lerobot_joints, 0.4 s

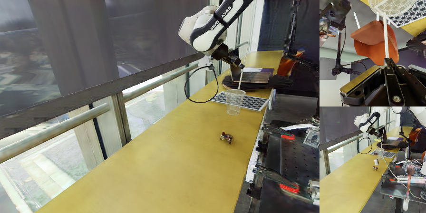R joints 15 41 -34 -90 -24 93 127, 509 -277 251, -62 -51 -59, 66 -75 -4, 4. Camera 334 585 428, 58 -71 -40, -80 -59 -9
{"j1.pos": 15.4, "j2.pos": 40.7, "j3.pos": -33.9, "j4.pos": -89.5, "j5.pos": -23.6, "j6.pos": 92.6, "j7.pos": 127.1, "grip.pos": 5}

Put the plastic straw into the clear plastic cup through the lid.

{"j1.pos": 14.8, "j2.pos": 46.1, "j3.pos": -33.9, "j4.pos": -83.5, "j5.pos": -23.1, "j6.pos": 90.3, "j7.pos": 129.0, "grip.pos": 0}
